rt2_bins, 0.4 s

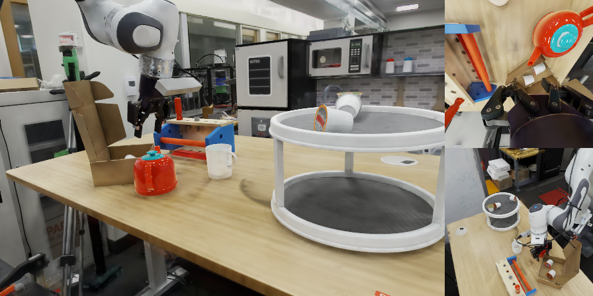R 555 188 125, -1 31 -95, -100 2 2, 69. Camera -15 -446 288, 80 54 -26, 54 -84 -6

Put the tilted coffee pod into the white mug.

0 143 47 153 111 142 74 56
